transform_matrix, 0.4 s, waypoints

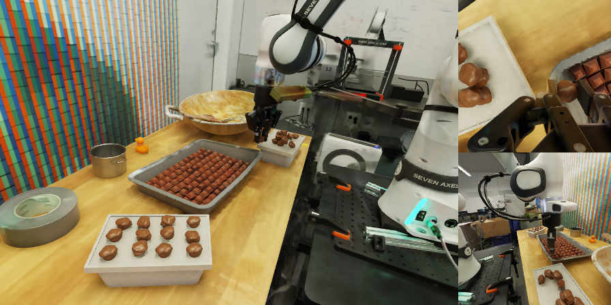R 426 -64 108, -2 1 -100, 44 90 0, 24. Camera 213 680 414, 35 -83 -43, -90 -43 9
matrix: -0.897 0.441 -0.021 0.426 0.441 0.898 0.006 -0.064 0.021 -0.004 -1.000 0.108; gripper: 0.024

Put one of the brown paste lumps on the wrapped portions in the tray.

matrix: -0.978 0.207 -0.005 0.459 0.207 0.978 0.001 0.054 0.005 0.000 -1.000 0.095; gripper: 0.023
